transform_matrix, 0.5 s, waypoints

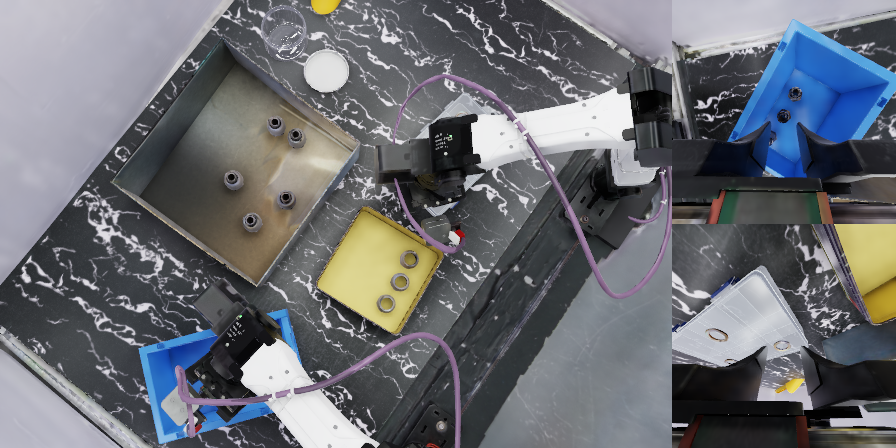R 300 -108 61, 1 1 -100, 63 77 1, 56. L 332 369 103, 4 72 -69, 99 -14 -8, 43. Camera 274 166 1027, 8 -11 -99, -80 -59 0
right matrix: -0.774 0.633 0.011 0.300 0.633 0.774 0.006 -0.108 -0.005 0.011 -1.000 0.061; gripper: 0.056
left matrix: 0.150 0.988 0.043 0.332 0.681 -0.135 0.719 0.369 0.716 -0.079 -0.693 0.103; gripper: 0.043

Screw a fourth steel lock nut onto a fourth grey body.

right matrix: -0.779 0.627 0.001 0.300 0.627 0.779 -0.011 -0.109 -0.007 -0.008 -1.000 0.055
left matrix: 0.177 0.984 0.006 0.327 0.646 -0.121 0.753 0.377 0.742 -0.130 -0.657 0.091
